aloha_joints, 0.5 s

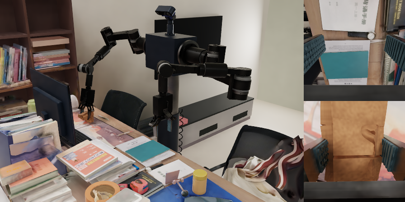R joints -22 25 -94 78 54 5, 520 -365 49, 25 12 -96, 44 -90 0, 53. L joints -4 14 -104 88 -94 58, 421 420 212, -1 0 -100, 100 5 -1, 82. Torso joints 270. Base. Head 0 49. Camera 1217 1456 863, -54 -77 -34, -82 58 0
[-0.072, 0.251, -1.816, 1.534, -1.639, 1.019, 0.97, -0.390, 0.431, -1.633, 1.356, 0.951, 0.084, 0.63, 0.270, 0.000, 0.000, 0.000, 0.001, 0.857]

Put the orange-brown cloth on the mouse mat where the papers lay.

[-0.072, 0.251, -1.816, 1.534, -1.639, 1.019, 0.99, -0.416, 0.431, -1.621, 1.350, 0.927, 0.073, 1.00, 0.270, 0.000, 0.000, 0.000, 0.000, 0.855]
